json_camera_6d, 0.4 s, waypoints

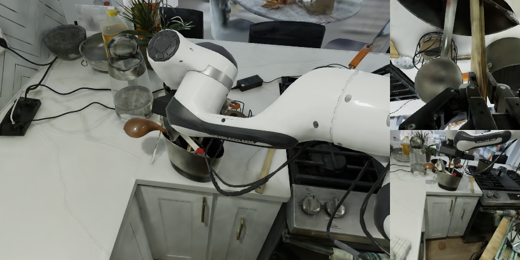R 12 -87 858, 22 22 95, -92 -29 27, 12. Camera 791, 0 -69 -73
{"arm": {"position": [0.012, -0.087, 0.858], "rotation": [-0.335, 0.933, -0.135, -0.917, -0.290, 0.273], "gripper": 0.012}}

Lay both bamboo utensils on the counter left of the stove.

{"arm": {"position": [0.018, -0.123, 0.838], "rotation": [-0.336, 0.932, -0.133, -0.915, -0.290, 0.279], "gripper": 0.000}}
